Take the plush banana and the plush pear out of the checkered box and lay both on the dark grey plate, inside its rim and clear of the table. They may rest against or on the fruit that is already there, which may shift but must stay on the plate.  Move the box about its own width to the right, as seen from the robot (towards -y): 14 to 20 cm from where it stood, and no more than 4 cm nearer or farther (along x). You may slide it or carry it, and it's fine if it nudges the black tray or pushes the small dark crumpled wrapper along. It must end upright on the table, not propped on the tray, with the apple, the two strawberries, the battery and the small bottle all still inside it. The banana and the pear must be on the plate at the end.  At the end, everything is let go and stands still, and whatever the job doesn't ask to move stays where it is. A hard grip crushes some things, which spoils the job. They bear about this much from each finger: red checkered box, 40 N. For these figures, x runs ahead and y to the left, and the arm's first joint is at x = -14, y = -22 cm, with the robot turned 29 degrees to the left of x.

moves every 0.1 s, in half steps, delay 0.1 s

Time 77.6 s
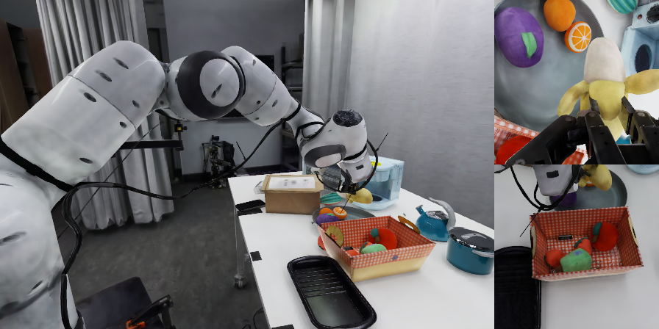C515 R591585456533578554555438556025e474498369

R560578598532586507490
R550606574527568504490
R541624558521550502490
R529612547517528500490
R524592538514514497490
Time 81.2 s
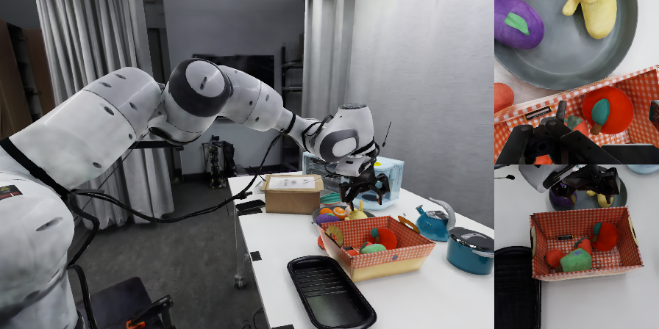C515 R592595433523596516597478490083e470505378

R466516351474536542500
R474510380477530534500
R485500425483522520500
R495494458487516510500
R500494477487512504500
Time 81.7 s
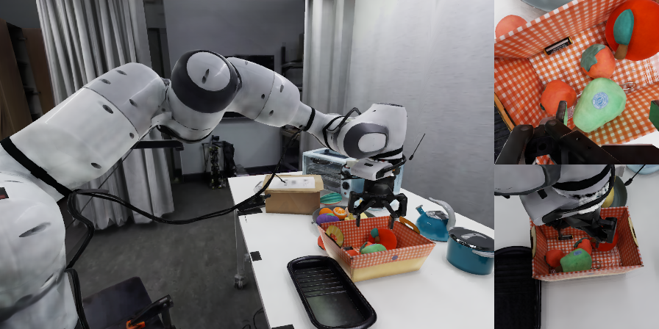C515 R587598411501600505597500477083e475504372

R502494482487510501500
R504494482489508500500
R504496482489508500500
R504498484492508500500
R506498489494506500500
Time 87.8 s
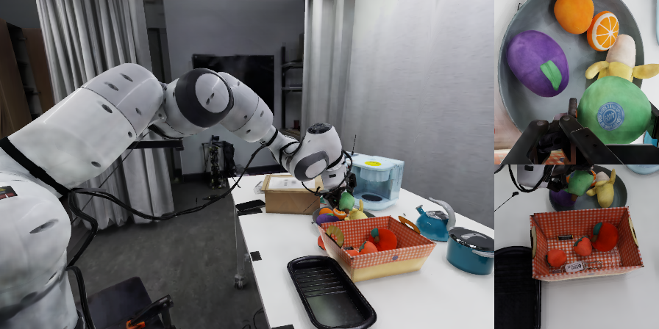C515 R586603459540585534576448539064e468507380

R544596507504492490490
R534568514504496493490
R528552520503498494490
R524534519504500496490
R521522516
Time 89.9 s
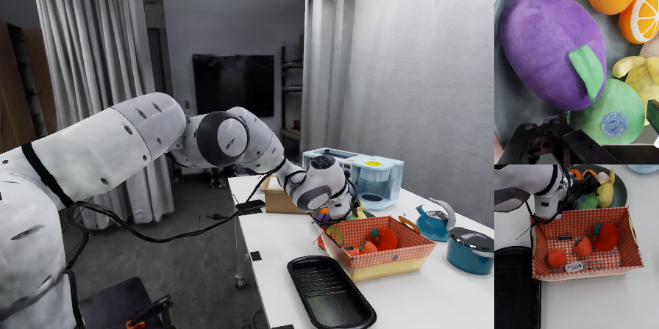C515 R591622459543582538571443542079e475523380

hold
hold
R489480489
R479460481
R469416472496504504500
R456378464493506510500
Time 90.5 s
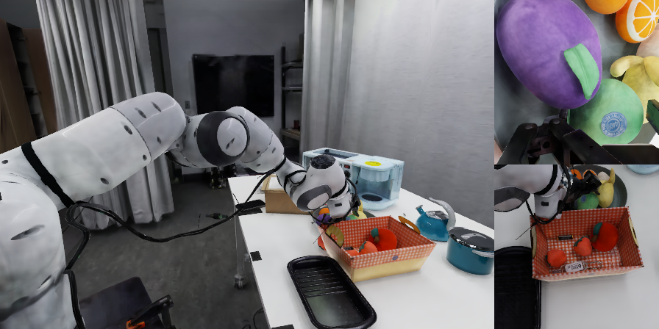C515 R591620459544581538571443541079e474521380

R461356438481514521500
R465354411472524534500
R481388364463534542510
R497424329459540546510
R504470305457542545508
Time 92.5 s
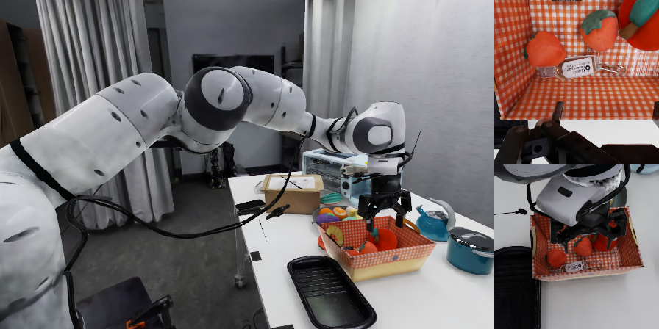C515 R591598405502599487598500520088e480510370

hold
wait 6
R500526494
R500550489
R502584479
R504610473
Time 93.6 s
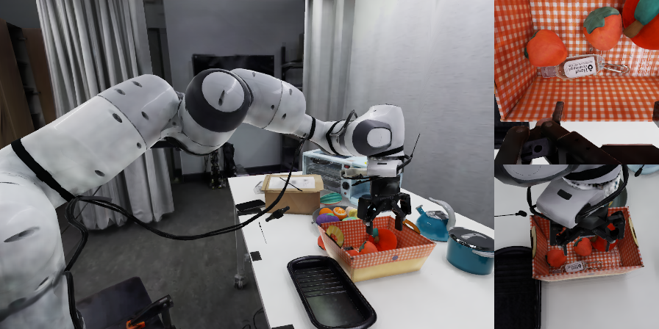C515 R591601404502599485598501519088e480512370

R506612480
R504604490507498499500
R507570484507498499500
R510540476510498499500
R513516459510498499500
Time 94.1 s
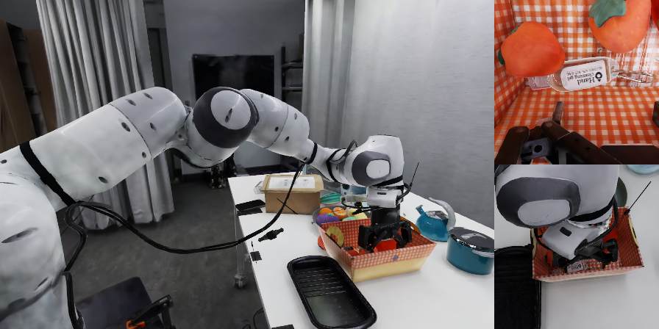C515 R591618399502598482598501519088e481518371

R514504446511498500500
R515500421510498501500
R515496404510498501500
R513494391510498501500
R512492387510498501500
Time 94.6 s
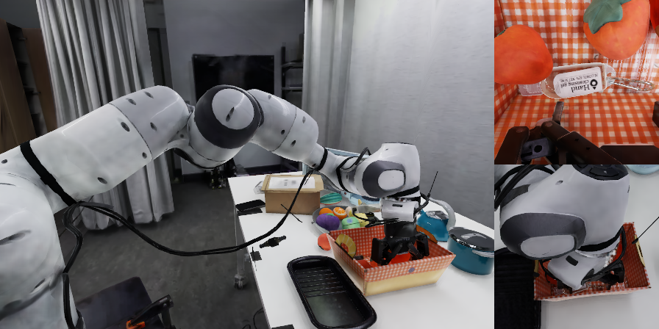C515 R595621385503598482598501518088e484517367

R509492387510498501500
R508492388510496501500
R505492402508496500500
R502494417508496500500
R496494450510496499500
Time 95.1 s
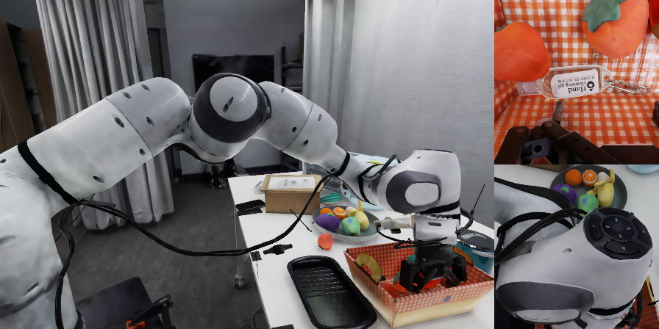C515 R600621363502598482598501518088e487513361

R492494480510496499500
R489494500510496499500
R489494508508496500500
R490494510508496500500
R490494510508496500500
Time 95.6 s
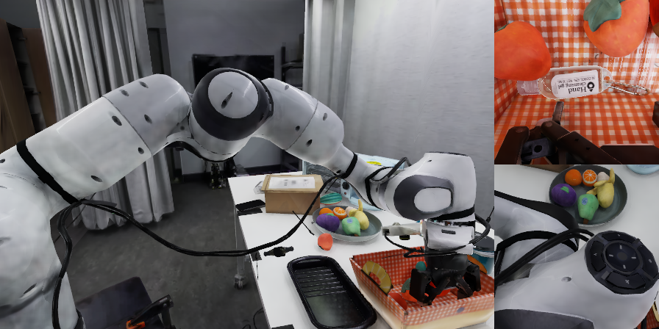C515 R600620357502598483598501518088e487512359

R489496508507498499500
R490498504
R491500503
R494502500
hold
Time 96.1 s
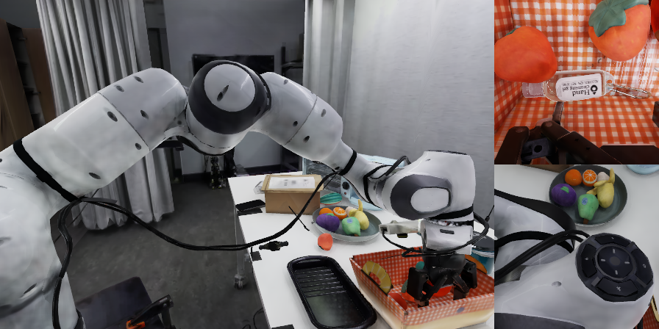C515 R599620359503599486598500520088e486509359

hold
R504502499
R504500499
R506500500
R506500500
R504500499
R504500499
R506500500
R504500499
R504500499
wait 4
R501480507
R498458516
R487420535
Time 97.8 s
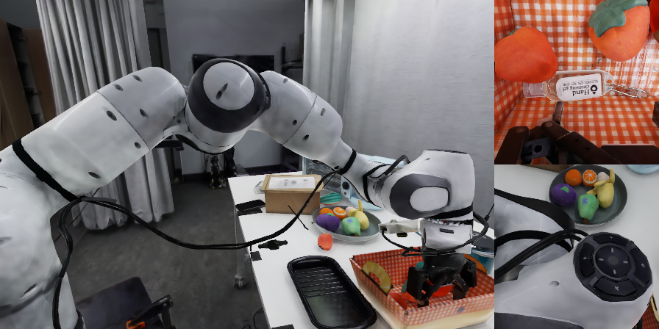C515 R599619359504599486598499520088e486508359

R470386552
R450364566
R435354570
R430378555499504507500
R430406538499504507500
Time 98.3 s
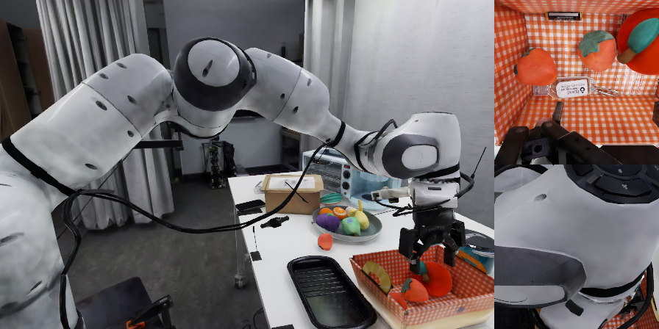C515 R599602369506599487598497521088e481501361

R446446514499504507500
R458476497497504506500
R466494488496504504500
R470500487496504504500
R473498490
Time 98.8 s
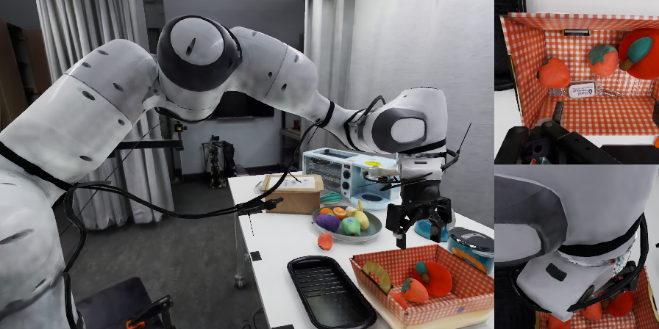C515 R593590375504599488598499521088e476493362

R476494493
R480492494
R486492497
R490496499
R496498499
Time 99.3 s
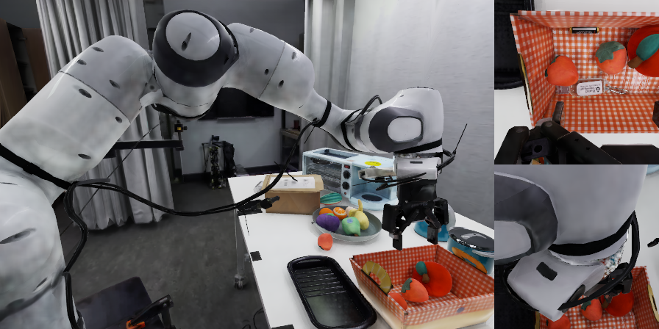C515 R591590374503599486598500519088e475492362

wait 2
R504502501
R504502501
R504502501
R504502501
R504502501
R504502501
R504502501
R504502501
R504502501
R504502501
R504502501
R504502501
R504502501
R503502500
hold
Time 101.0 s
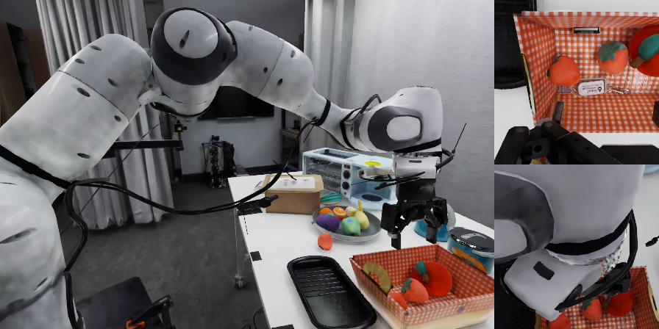C515 R590590374503599486598500519088e474491362

hold
hold
hold
hold
hold
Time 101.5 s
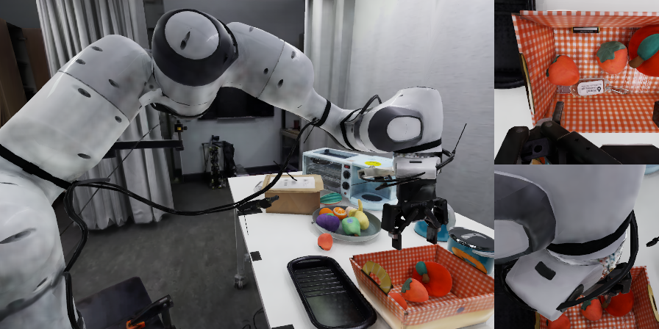C515 R590590374503599486598500519088e475491362

hold
hold
hold
hold
hold
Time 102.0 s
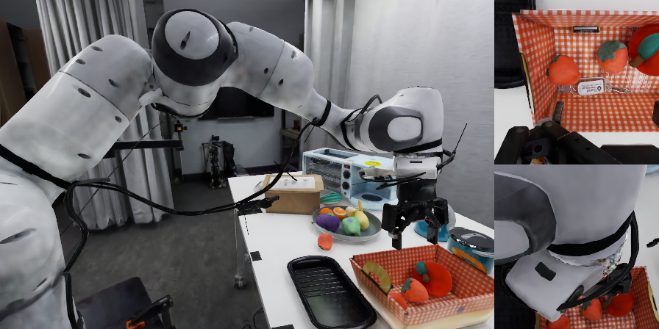C515 R590590373503599486598500519088e475491362

hold
hold
hold
hold
hold
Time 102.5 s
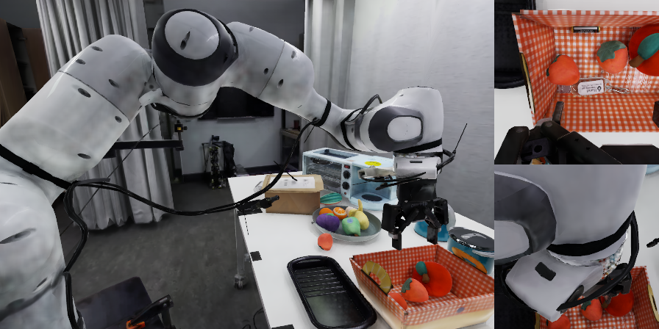C515 R590590373503599486598500519088e475491362

done
